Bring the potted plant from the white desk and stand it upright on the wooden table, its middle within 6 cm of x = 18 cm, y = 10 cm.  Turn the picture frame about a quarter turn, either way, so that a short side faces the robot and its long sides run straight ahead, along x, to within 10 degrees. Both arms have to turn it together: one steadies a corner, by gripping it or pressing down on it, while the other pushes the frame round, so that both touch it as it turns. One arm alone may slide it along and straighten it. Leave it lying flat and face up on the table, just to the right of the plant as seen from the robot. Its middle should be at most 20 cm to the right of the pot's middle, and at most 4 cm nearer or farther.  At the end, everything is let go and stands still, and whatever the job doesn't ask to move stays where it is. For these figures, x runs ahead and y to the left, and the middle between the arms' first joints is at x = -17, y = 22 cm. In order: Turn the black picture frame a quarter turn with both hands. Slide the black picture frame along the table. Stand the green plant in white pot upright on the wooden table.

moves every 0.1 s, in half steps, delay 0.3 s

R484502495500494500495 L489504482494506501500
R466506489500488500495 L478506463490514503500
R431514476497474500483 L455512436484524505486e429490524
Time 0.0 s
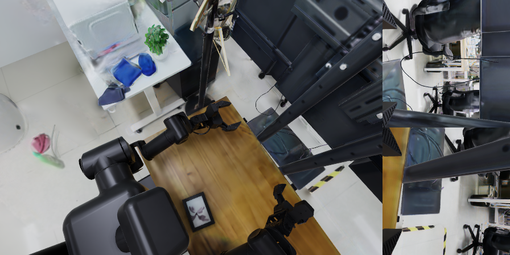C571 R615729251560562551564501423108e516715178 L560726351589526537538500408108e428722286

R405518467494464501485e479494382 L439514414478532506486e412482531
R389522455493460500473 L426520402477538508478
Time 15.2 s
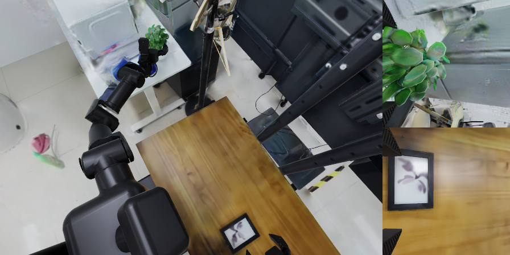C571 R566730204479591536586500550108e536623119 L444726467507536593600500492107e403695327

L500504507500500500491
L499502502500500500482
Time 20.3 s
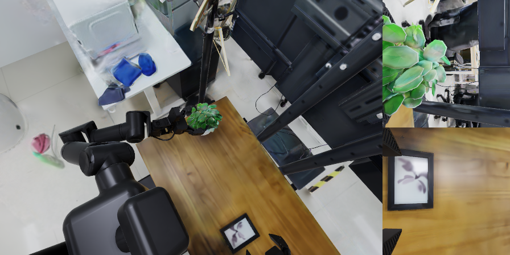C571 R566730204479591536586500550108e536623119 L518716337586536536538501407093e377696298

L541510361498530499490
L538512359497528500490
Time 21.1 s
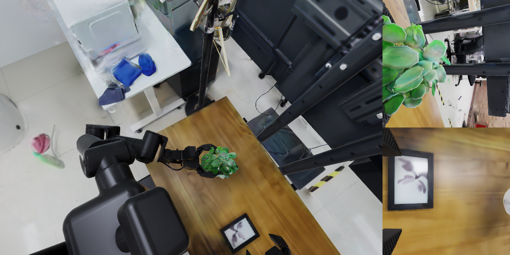C571 R566730204479591536586500550108e536623119 L535720283593536500500501400093e391705305

L537512358497528500490
L531518381498526499490
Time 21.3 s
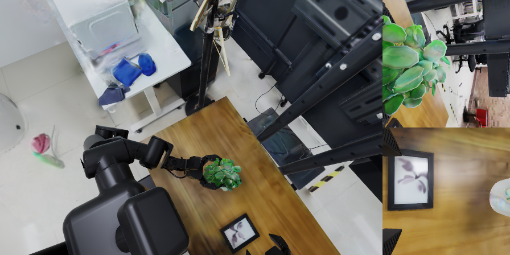C571 R566730204479591536586500550108e536623119 L539721269593536491490501401093e398710304

L523526405500522500490
L512538447499510502490
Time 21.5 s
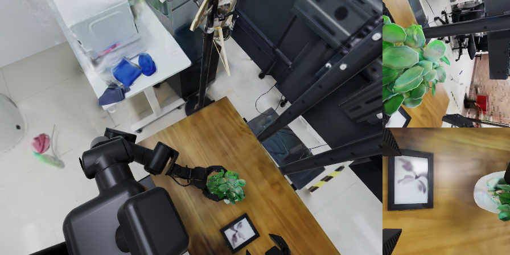C571 R566730204479591536586500550108e536623119 L543723256592536482480501402093e406714302

L504540471
L500538487
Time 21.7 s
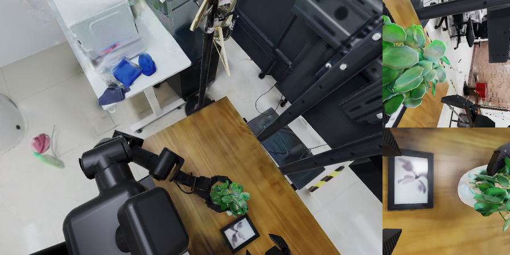C571 R566730204479591536586500550108e536623119 L546725245590535474472501404093e412716301

L497528488
L498514493
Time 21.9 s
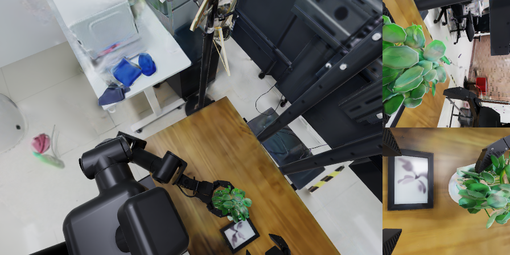C571 R566730204479591536586500550108e536623119 L547728241589535472470501405093e414717300

L496508492
L498504493
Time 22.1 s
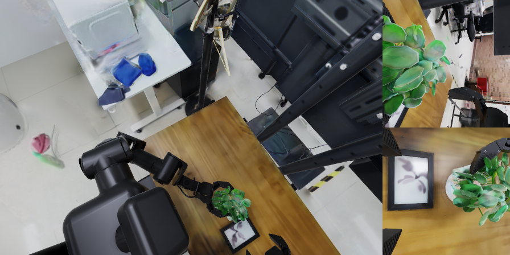C571 R566730204479591536586500550108e536623119 L547731240589535472470501405093e414717299

L498502493
L498502493
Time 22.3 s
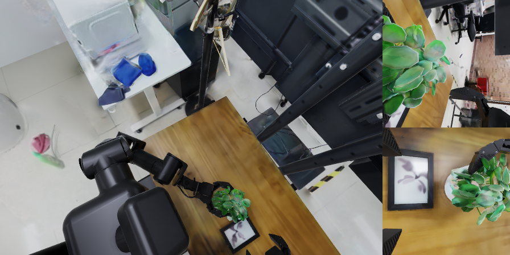C571 R566730204479591536586500550108e536623119 L547732240589535472470500405093e414717299

L498502493
L498502493
L498500496
hold
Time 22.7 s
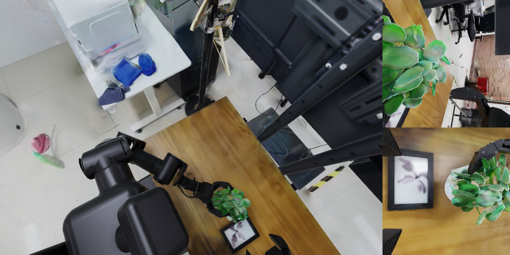C571 R566730204479591536586500550108e536623119 L547732240589536471469500405093e414717299

hold
L498500499500500500515
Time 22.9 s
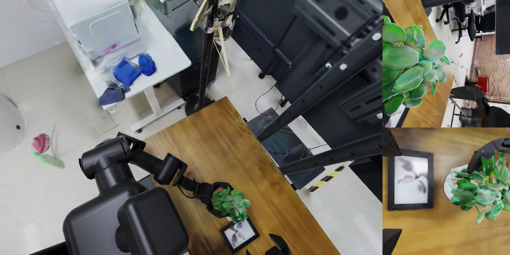C571 R566730204479591536586500550108e536623119 L547732240589536471469500405093e414717299

L500500500500500500515
L500500500500500500513
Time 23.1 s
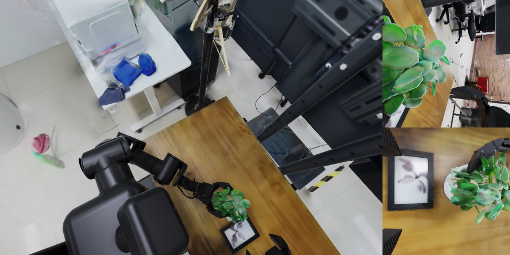C571 R566730204479591536586500550108e536623119 L547732240589536471469500405093e414717299

L500502500502500501508
hold
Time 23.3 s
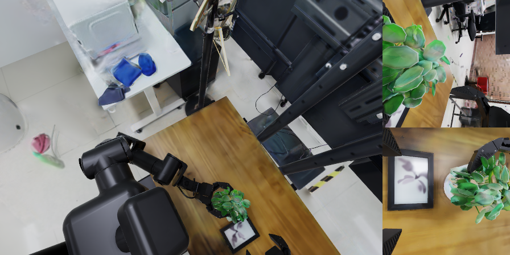C571 R566730204479591536586500550108e536623119 L547732240589535471469500405097e414717299

hold
hold
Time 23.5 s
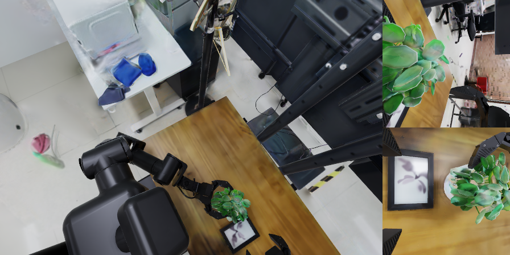C571 R566730204479591536586500550108e536623119 L547732239589536471469500405107e414717299

hold
L482494507
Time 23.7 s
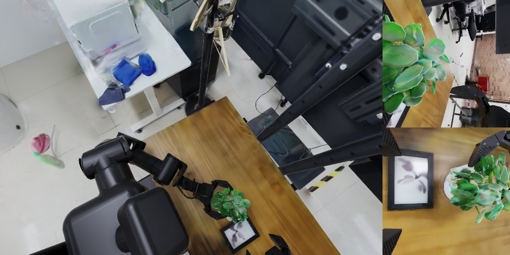C571 R566730204479591536586500550108e536623119 L547732239589536471469500405108e414717299

L464488511
L451484516
L450482517
L446476519
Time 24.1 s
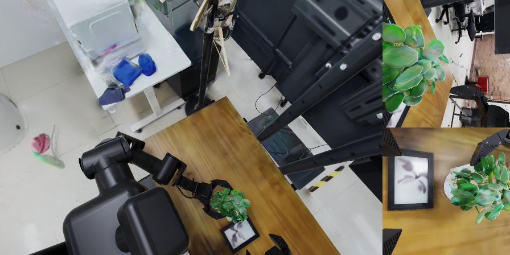C571 R566730204479591536586500550108e536623119 L545731240589536471469501405108e412716300

L440472520
L430462523
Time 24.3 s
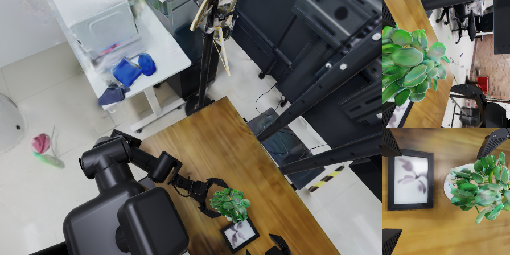C571 R566730204479591536586500550108e536623119 L540729242589536471469501405108e407714302

L422458524
L436466519
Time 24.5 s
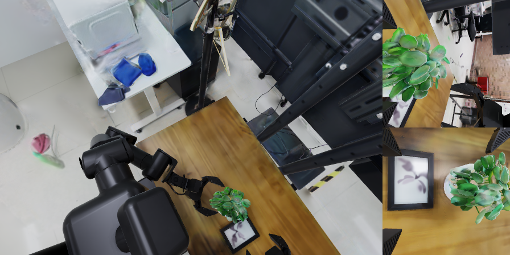C571 R566730204479591536586500550108e536623119 L534727244589536471469501405108e402711305

L452476514
L477490508
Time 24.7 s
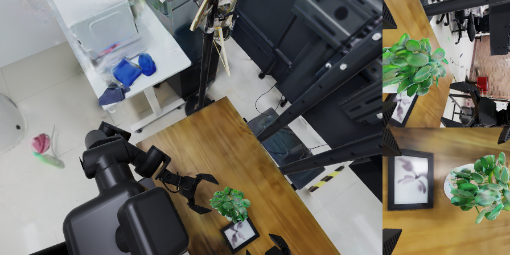C571 R566730204479591536586500550108e536623119 L527723246589536471469501405108e396705309

L492498501
hold
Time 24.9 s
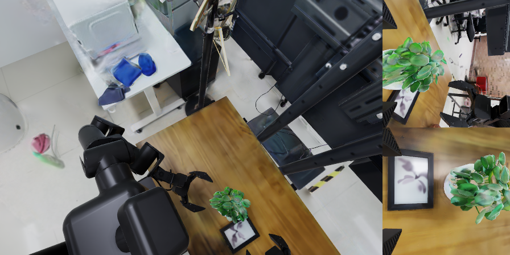C571 R566730204479591536586500550108e536623119 L521720248589536471469500405108e391700313

hold
hold
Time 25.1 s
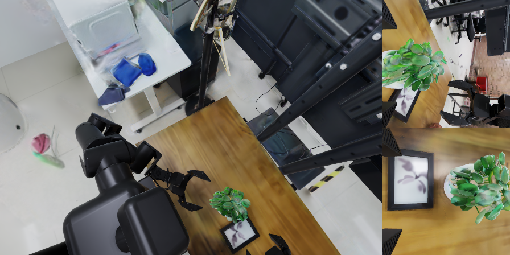C571 R566730204479591536586500550108e536623119 L519719248589536471469500405108e389697314

hold
hold
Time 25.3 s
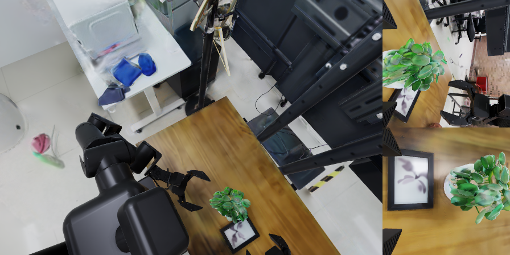C571 R566730204479591536586500550108e536623119 L519719248589536471469500405108e389697314

hold
hold
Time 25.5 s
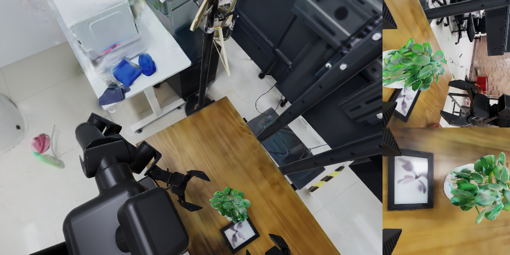C571 R566730204479591536586500550108e536623119 L519719248589536471469500405108e389697314

hold
hold
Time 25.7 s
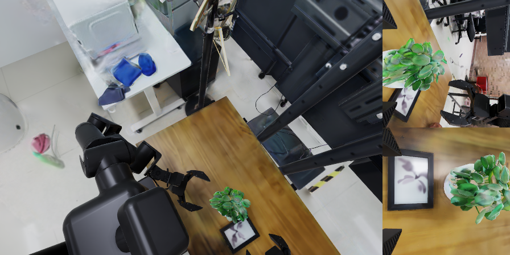C571 R566730204479591536586500550108e536623119 L519719248589536471469500405108e389697314

hold
hold
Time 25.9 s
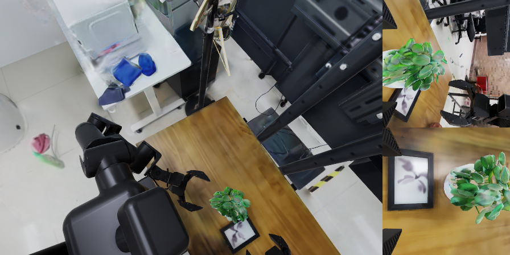C571 R566730204479591536586500550108e536623119 L519719248589536471469500405108e389697314

hold
hold
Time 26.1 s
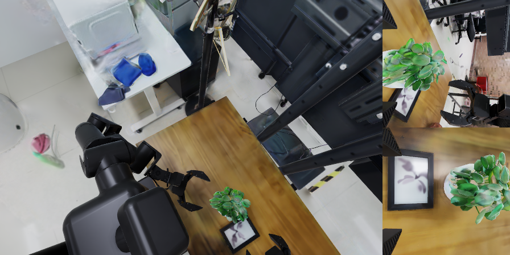C571 R566730204479591536586500550108e536623119 L519719248589536471469500405108e389697314

done
